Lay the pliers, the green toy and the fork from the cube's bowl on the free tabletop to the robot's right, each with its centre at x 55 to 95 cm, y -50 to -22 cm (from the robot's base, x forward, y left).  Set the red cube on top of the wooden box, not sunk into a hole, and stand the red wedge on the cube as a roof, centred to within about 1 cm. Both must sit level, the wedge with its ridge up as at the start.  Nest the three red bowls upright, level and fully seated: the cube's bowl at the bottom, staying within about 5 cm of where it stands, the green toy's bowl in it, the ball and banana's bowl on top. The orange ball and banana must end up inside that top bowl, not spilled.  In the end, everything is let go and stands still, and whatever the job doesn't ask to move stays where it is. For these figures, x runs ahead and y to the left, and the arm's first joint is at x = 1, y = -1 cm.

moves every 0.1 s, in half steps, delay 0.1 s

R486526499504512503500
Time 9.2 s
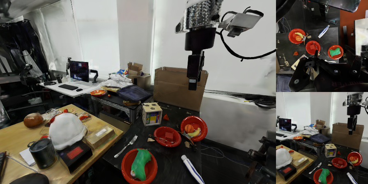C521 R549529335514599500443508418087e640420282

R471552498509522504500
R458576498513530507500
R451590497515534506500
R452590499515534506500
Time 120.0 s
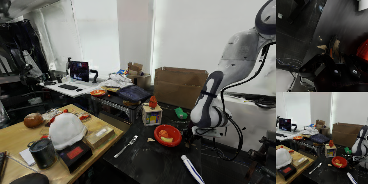C521 R586640380491600503401491508028e614475346

R502496499
R502496499
R503500496
R504506495
R504506495
R503506496
R503504496
R503504496
R503504496
R503504496
R501504497
R502504499
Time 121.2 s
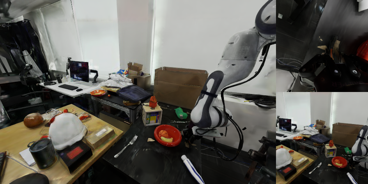C521 R586640380491600503401491508028e614475346

hold
hold
hold
hold
R498504501
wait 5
R499504503
R499506503
R499506503
R497506504
R497504504
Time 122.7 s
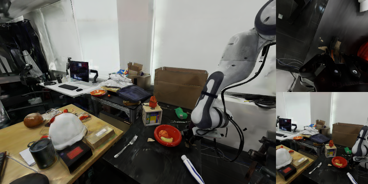C521 R587641379491600503401491508028e614476346

R497502504
R497502504
R497502504
hold
hold
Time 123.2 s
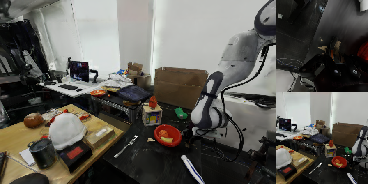C521 R586641379491600503401491508028e614476346

hold
hold
hold
R500500500499500498471
R500500500499500498471
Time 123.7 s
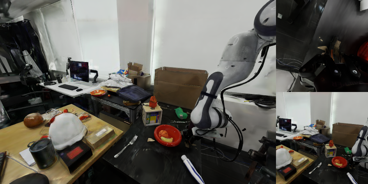C521 R586641379491600503401491508028e614476346

R501500497499500498474
R501500497499500498484
R501500497499500498486
R501500497499500498486
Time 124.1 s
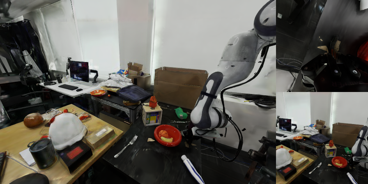C521 R586641380491600503401491508014e614476346

R501500497499500498486
hold
hold
hold
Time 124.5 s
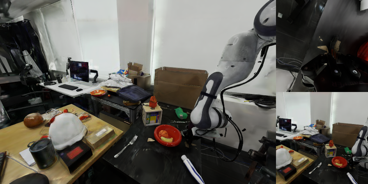C521 R586641380492600504401491508014e613476346

hold
R508488498
R512476498
R520464498
R523450501
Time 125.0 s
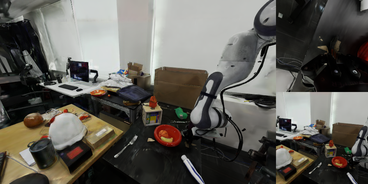C521 R586641380492600503401492507014e613476346

R527430508
R527412512
R526406513
R525406512
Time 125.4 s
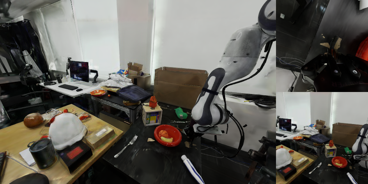C521 R589636381493600503401492508014e615471345

R519426506
R515446499
R513464495
R512474493
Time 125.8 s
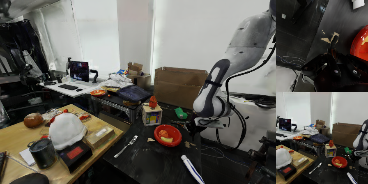C521 R590629383492600502401492509014e617465342

R511478496
R509478500
R507478501
R504482503
